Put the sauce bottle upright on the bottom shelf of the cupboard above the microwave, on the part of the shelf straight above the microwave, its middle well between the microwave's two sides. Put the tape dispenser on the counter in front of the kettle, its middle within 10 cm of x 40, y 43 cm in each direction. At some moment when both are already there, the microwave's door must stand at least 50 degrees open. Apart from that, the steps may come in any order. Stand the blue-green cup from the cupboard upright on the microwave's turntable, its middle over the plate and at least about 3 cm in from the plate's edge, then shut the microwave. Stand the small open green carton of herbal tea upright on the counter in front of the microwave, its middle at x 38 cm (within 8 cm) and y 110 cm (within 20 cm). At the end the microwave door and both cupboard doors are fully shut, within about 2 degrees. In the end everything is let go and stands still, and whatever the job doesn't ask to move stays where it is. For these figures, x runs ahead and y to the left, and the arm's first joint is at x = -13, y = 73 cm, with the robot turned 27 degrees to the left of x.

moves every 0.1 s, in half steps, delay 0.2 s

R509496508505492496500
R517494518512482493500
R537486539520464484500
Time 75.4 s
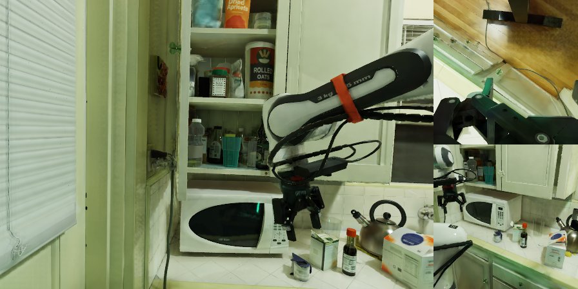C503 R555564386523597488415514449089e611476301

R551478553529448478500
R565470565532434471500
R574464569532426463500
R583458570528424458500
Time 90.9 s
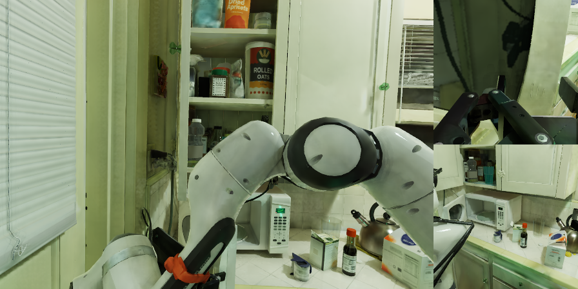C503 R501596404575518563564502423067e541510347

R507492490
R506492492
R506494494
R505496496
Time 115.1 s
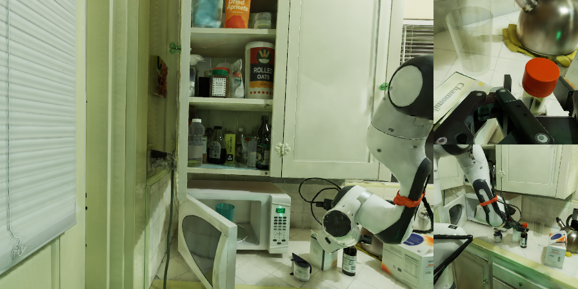C503 R630597465555542572580499439053e602477348

R509498504502498501491
R509498504502498501495
R506496502502498501491
R503494499501498503495
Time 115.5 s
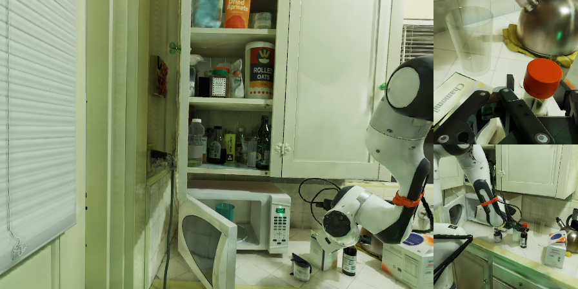C503 R630597465555542572580499440046e602477349

R498494496502500501467
R494492494502500501470
R494492494500500500473
R494492494500500500477
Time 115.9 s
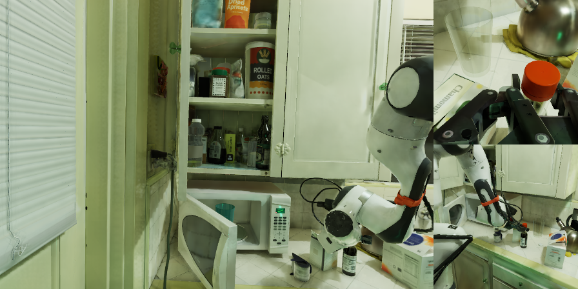C503 R631597465555542572580499440032e602477349

R494492494500500500477
R494492494500500500477
R494492494
R494492494
R494492494
R494492494
R496492495
R498492496
R499492497
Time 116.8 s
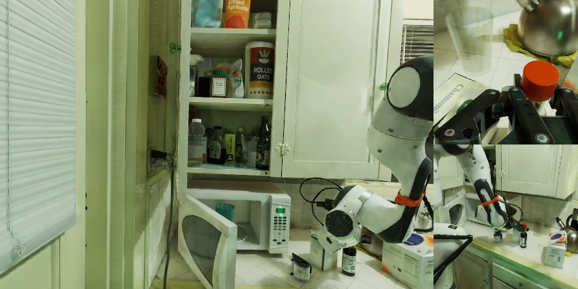C503 R630597465554543572580499440032e602477348

R501492498
R503492499
R503494502
R503496502
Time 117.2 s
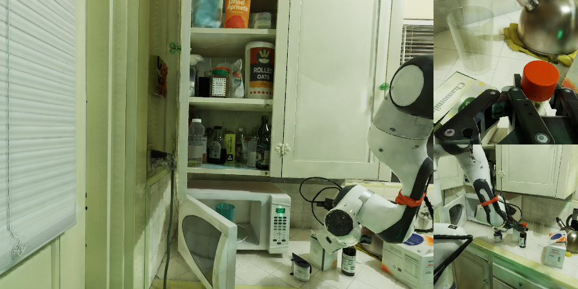C503 R630597464554543572580500440032e602477347

R503498502
hold
hold
hold
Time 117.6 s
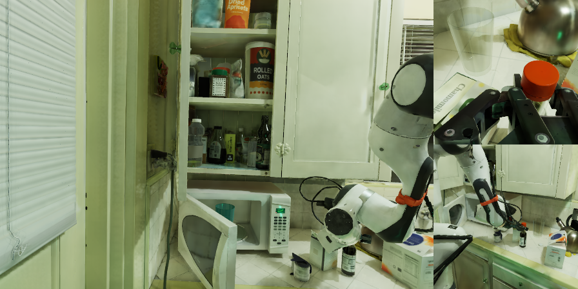C503 R630596464554543572580499440032e603477347

hold
hold
hold
hold
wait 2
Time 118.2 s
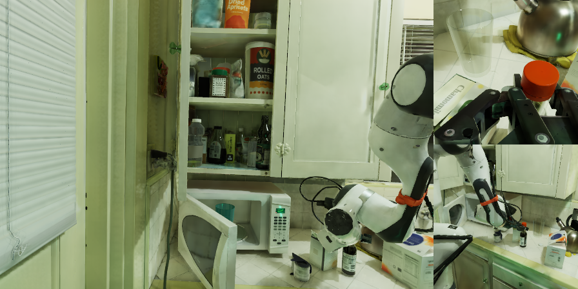C503 R630596464555542572580499440032e603477347

R500480500
R500458500
R492422494499498502490
R485390490501494503490
R466370479498490506490
R450362467494486508490
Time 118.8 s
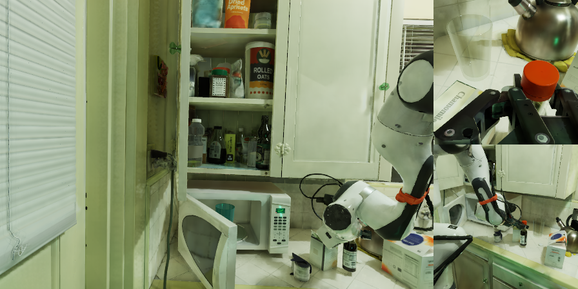C503 R630589465556542572580498439032e606476341

R427356461493482510490
R413352461493478510490
R398356468494476508490
R390362477496474507490
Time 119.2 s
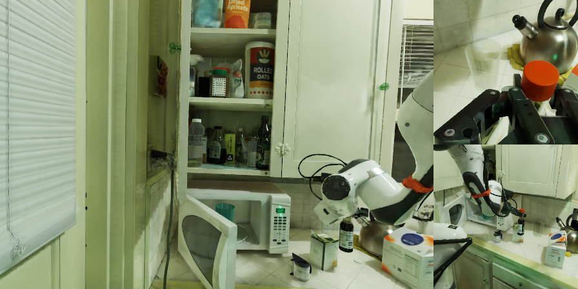C503 R622568463551545573582498444032e613474324

R380372489499474504490
R370380500499474504490
R361384513501474503490
R358384526502476501490
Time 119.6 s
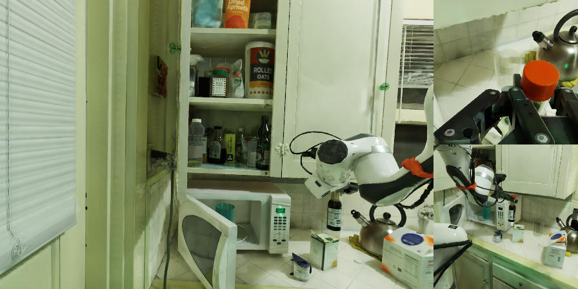C503 R608551460543548577588499452032e618475311

R353388537503478499490
R351392543503478499490
R346396551504480498490
R343402559504480498490
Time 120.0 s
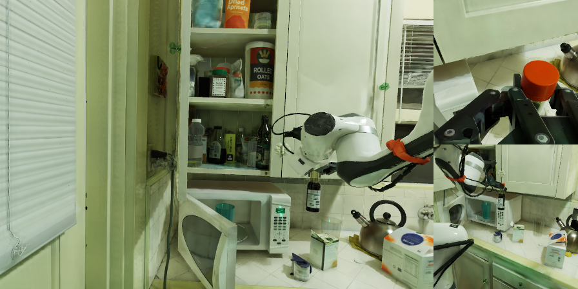C503 R584532461531548582594500465032e620475309

R339408568504480498490
R335412575504480498490
R334414584504480498490
R333416588504480498490
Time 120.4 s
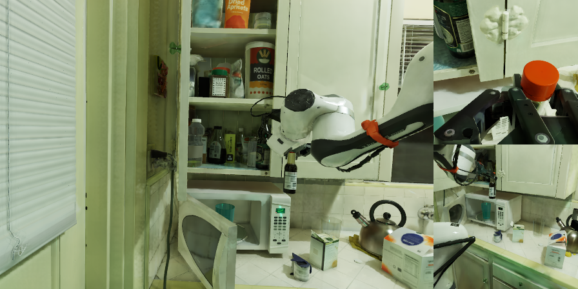C503 R565520465523547585597500474032e617474313

R333420595504482498490
R333426603504482498490
R342438611506482499490
R350448617506484499490
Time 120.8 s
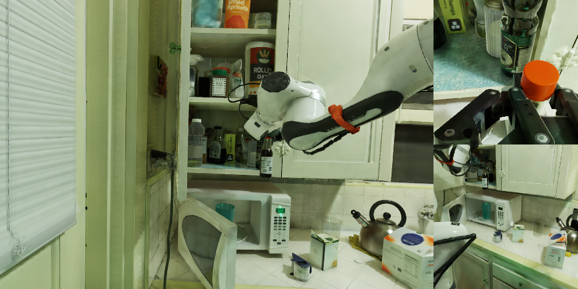C503 R544507472514546588599500484032e609473324

R366460625507484500490
R377468634509484501490
R402476639509486501490
R425482645509490501490
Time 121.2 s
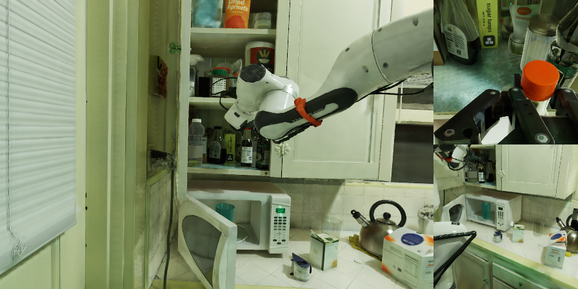C503 R524500485507546589600499492032e596475338

R450494637509492501490
R463502624509494501490
R470518593507494500490
R471530565506494502490
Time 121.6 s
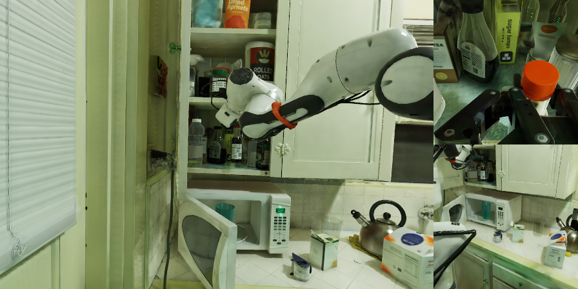C503 R518499499505545589600499495032e587479348

R472536542506494502490
R474538528508494503490
R479526524507496504490
R484516521508496506490
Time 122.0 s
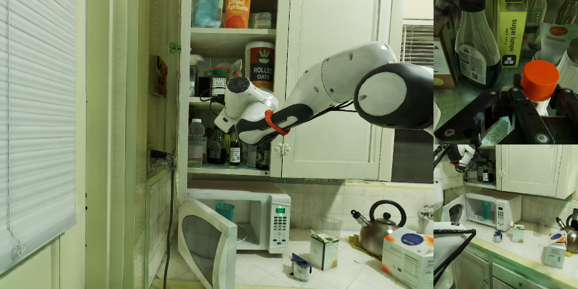C503 R517505505505545589600497496032e583482353

R485508519508498506490
R486504517508498506490
R486504517509498504490
R486504517509498504490
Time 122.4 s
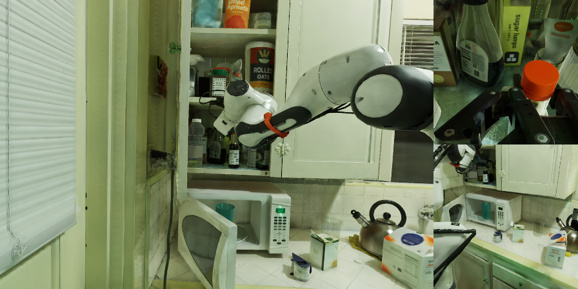C503 R516506506505546589600498496032e583483354

R489506517507498504490
R491506513
R494502508502500501540
R495502504500500500540
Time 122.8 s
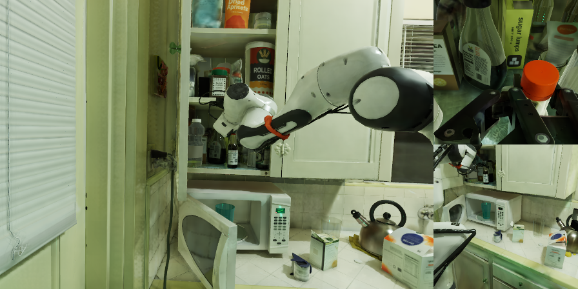C503 R515506508503543590600499497032e582483355

R495502504500500500540
R496504502500500500534
R499506502498500499526
R499506502498500499517
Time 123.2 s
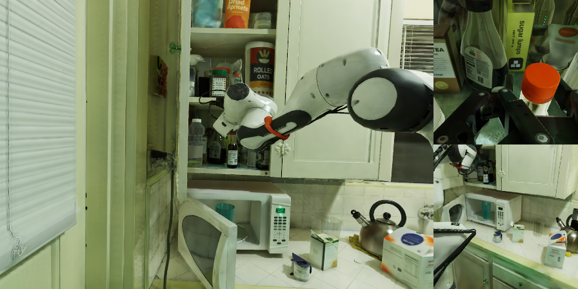C503 R515506508503542591600500497058e582484355

R500504500498500499509
hold
hold
hold
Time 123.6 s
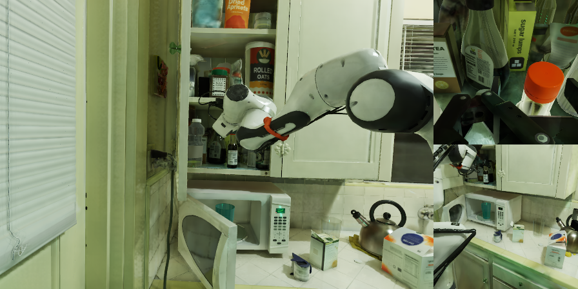C503 R514506508503542591600500497075e582483355

hold
R501490477
R501480455
R501468412
R504460371
R508474325501502498500
R512492294503502499500
R514514274503500499500
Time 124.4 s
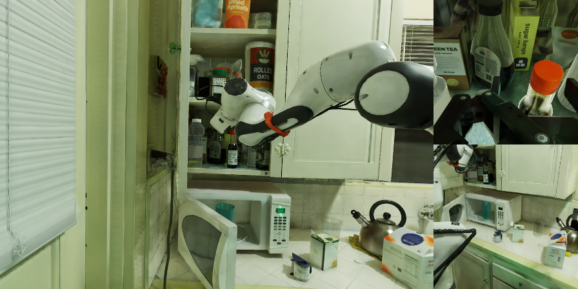C503 R511500498502541591600500498075e585480348

R517528266503500499500
R519532265506500499500
R518532267506500499500
R517532273508500498500
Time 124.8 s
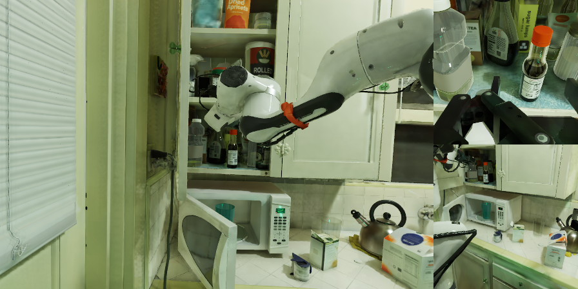C503 R507500469501539592600500499075e596475333

R514530276508500498500
R509530285511502498460
R503530290511502498460
R494532296513504499460
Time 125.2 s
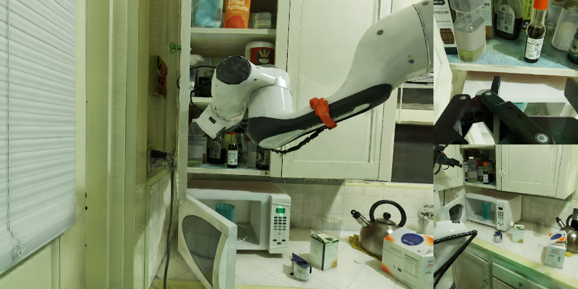C503 R504504441499537593600500501074e606473321

R483534301510504499460
R453542303509502497460
R500500500500500500500
R500500500500500500509
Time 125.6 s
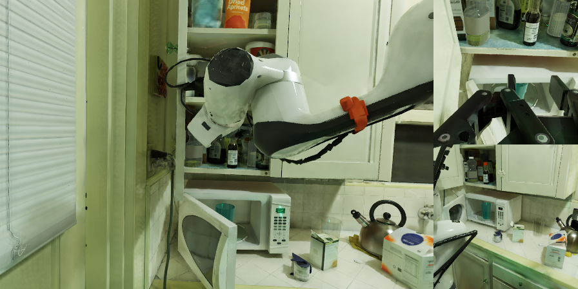C503 R502506420501533594600501499036e613474314

R526492541499504502518
R521494533500502500524
R507496512501498498515
R499496502502496497506
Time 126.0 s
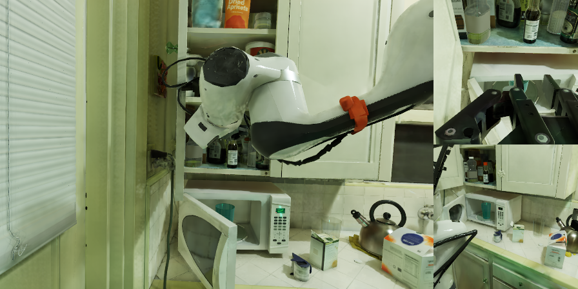C503 R502506420502534594600502497038e612474315

hold
hold
hold
R502496501
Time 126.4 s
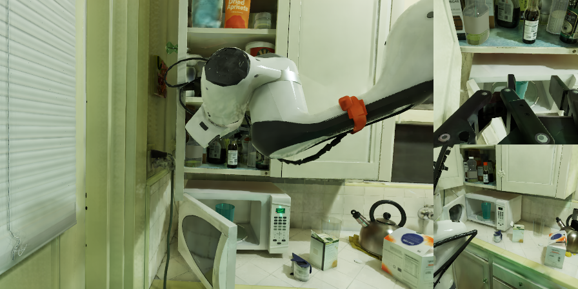C503 R502506420501534594600502498044e612474315

R504498501
R504498498
R504500498
R503500495
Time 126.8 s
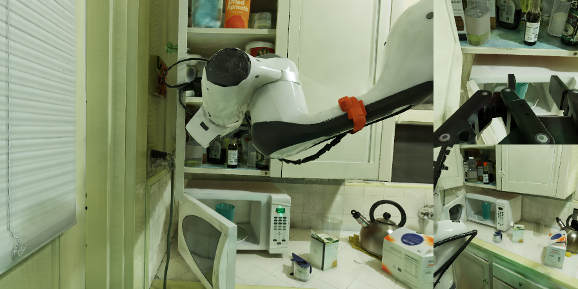C503 R502506420501533594600501499044e612474315

R504500498
R504502498
R504502498
R504502498
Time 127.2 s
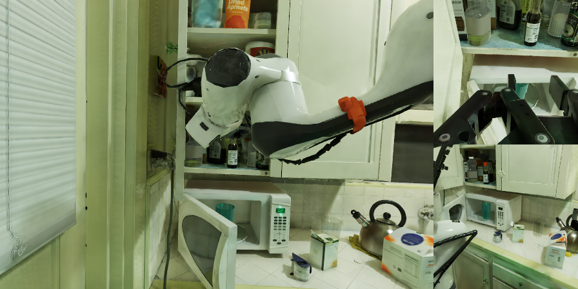C503 R502506420500533594600501499044e612474314

R504500498
hold
hold
hold
hold
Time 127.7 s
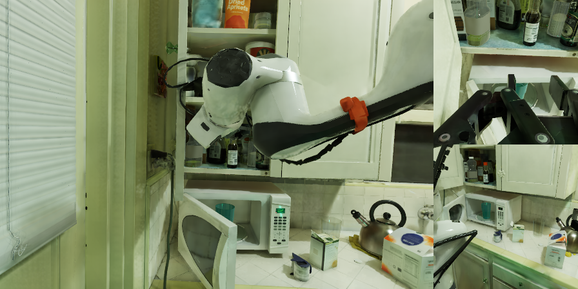C503 R502506420500533594600501499044e613474314

hold
R516508498500500500460
R534516496499500497460
R545526482502500497460
R550530471505500496468
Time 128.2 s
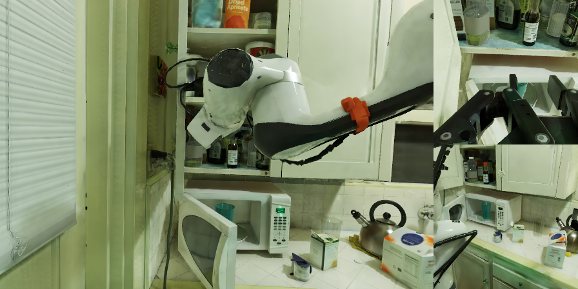C503 R503506420501533594600500499037e613474314

R538540443508502498477
R520548420509504501486
R500560392512510503495
R488564374515514503500
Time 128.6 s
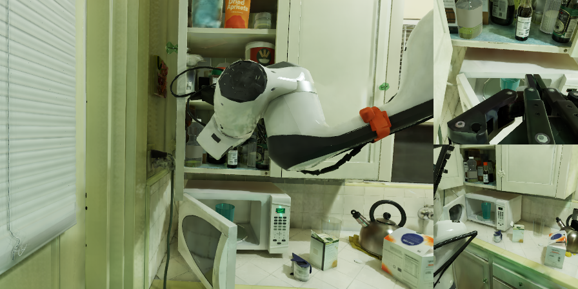C503 R508512414501531595600497500000e617475310

R469564369515516503500
R454564374512518503500
R437562389507520504500
R422558400504520505500
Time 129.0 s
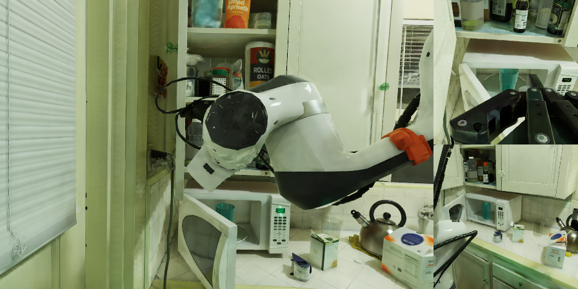C503 R505520395505521598600497496000e615475308

R423546425499520504500
R428540442498518503500
R450530467495516504500
R469520482495514504500
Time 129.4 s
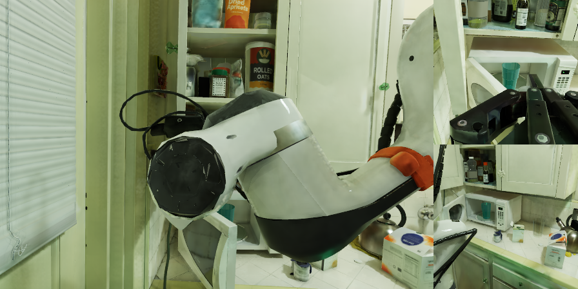C503 R497526383508516598600497492000e605474311

R483510489495512504500
R492504490495510504500
R496502488497508505500
R499502487497508505500
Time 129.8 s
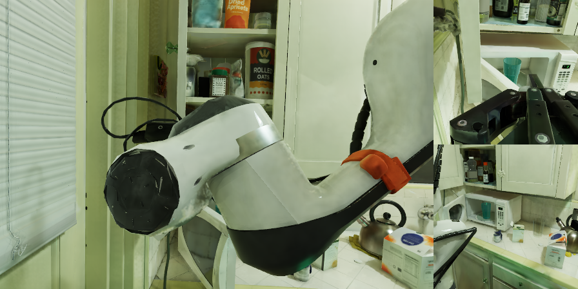C503 R492529381511517598599497489000e597474315

R499506487496508502500
R498508492496506502500
R498506496
R499504502
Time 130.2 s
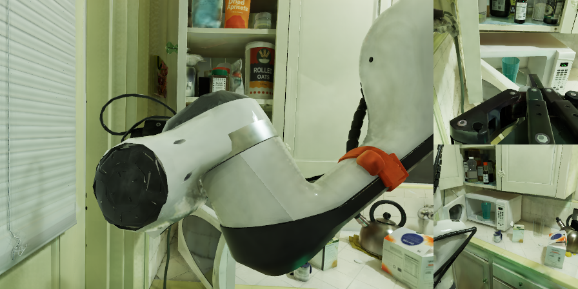C503 R492528379514518597599498486000e595474316

hold
hold
R503498502
R503498502
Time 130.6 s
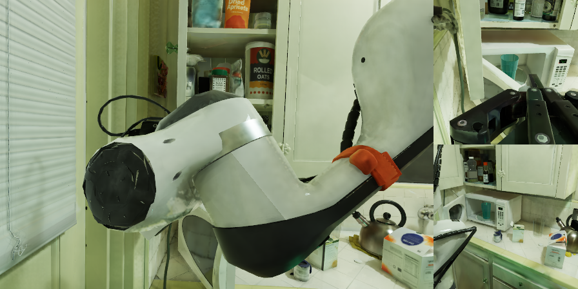C503 R492529379515519597599499485000e593474316

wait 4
R482500498
R463502494
R422506494502500501500
R388510495
R366516507506502499500
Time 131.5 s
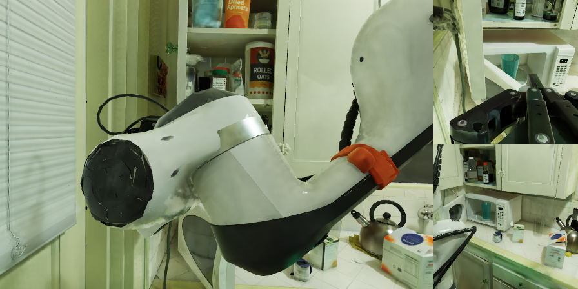C503 R490529379514520597599499485000e592474317

R356522517506504499500
R369526538504506501500
R384526552503506499500
R413520572502508501500
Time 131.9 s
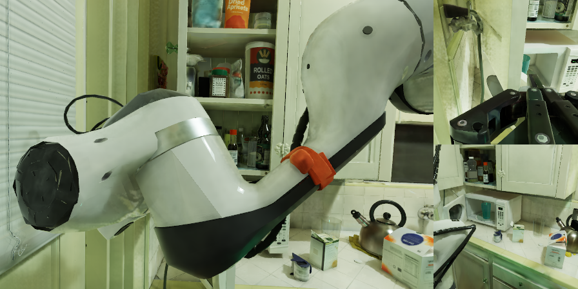C503 R475530379514518597599499485000e578478324

R438514589503508499500
R468506592503506499500
R486502589
R502498573
